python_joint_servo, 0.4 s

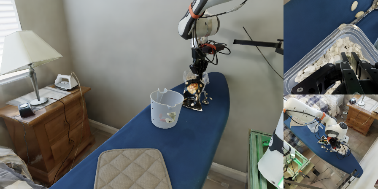R joints -9 21 -41 -118 11 126 -28, 360 -415 68, -14 6 -99, 45 89 0, 13. Camera 202 590 432, 41 -80 -43, -89 -45 -1
arm.servo_j([-0.150, 0.362, -0.715, -2.062, 0.200, 2.200, -0.497])
arm.gripper.move(0.013)

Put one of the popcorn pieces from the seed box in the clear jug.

arm.servo_j([-0.138, 0.308, -0.729, -2.028, 0.164, 2.131, -0.472])
